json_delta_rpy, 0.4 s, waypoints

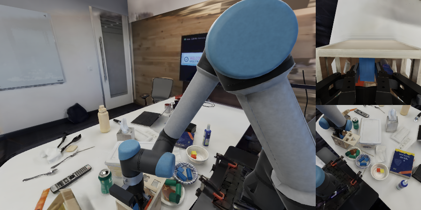R 388 315 101, -7 -2 -100, 98 21 -7, 28. Camera 100 526 684, 61 -71 -36, -75 -66 1

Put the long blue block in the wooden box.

{"arm": {"position": {"x": -1.4, "y": -0.7, "z": -0.9}, "rotation": {"roll": 0.0, "pitch": 0.2, "yaw": 0.1}, "grip": 0.05}}
